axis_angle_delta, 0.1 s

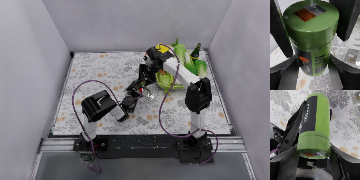R 327 -7 167, 8 56 -83, 12 -83 -54, 49. L 352 26 116, 94 -32 6, -23 -79 -57, 49. Camera -197 11 943, 52 3 -85, 0 -100 -3

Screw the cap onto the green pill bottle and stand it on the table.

right position: 0.2 0.3 -0.1; rotation: 0.29 0.51 -0.81 11.7; gripper: 0.7
left position: 0.1 0.1 0.1; rotation: 0.32 0.09 0.94 0.6; gripper: 0.6
